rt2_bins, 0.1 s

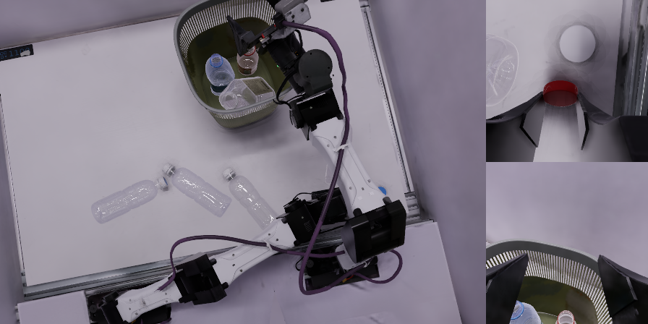R 581 -161 358, 90 40 15, 41 -91 -1, 84. L 149 -306 25, -1 -62 -79, -100 1 1, 38. Camera 226 -78 1030, 9 -1 -100, -20 -98 0

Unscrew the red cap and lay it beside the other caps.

0 115 122 130 128 129 128 1 128 128 128 128 128 128 102
